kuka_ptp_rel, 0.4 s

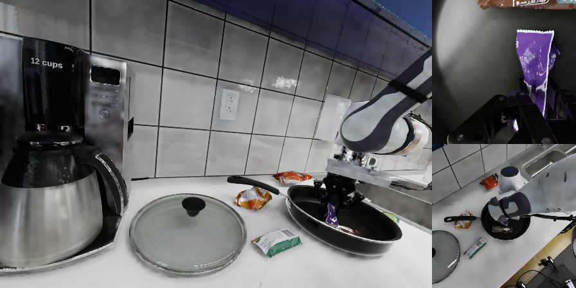R joints -15 26 5 -124 -1 150 37, 558 -94 24, 0 3 -100, 76 65 2, 26. Camera 246 470 297, 90 -39 -20, -37 -92 14

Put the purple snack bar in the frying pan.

PTP_REL {A1 -0.25, A2 0.00, A3 0.21, A4 -0.06, A5 0.05, A6 0.17, A7 -0.04}
GRIP(0.0)
